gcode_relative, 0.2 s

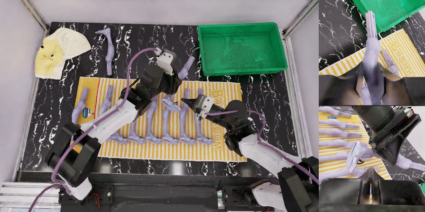R 331 -53 149, 47 88 -12, 86 -42 30, 0. L 423 -28 128, 65 -62 -43, -52 -78 35, 26. Camera 63 40 911, 31 0 -95, 1 -100 1

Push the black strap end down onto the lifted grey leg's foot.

T1 G91 G1 X0.1 Y2.3 Z1.0
T2 G91 G1 X-0.5 Y0.3 Z-0.8 A0.0 B0.0 C0.0 S0.0
